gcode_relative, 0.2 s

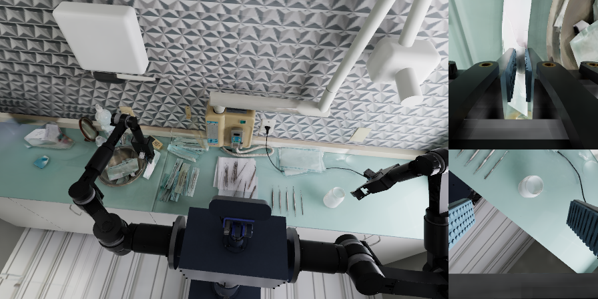R 292 -491 402, 27 -1 -96, 64 -74 19, 84. L 521 511 57, 1 1 -100, 8 100 1, 9. Camera -196 30 1298, 56 4 -83, 10 -100 2

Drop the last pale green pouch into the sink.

T2 G91 G1 X-4.6 Y78.6 Z5.1 A0.0 B0.0 C0.0 S6.6
